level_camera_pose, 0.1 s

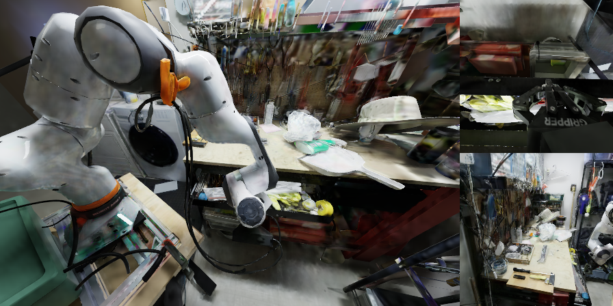R 78 621 358, 9 87 49, -99 1 16, 2. Camera 442, -1 59 81, 100 2 0
R519655339509587549401501516002

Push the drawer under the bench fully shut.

R522654358508587549401500517001
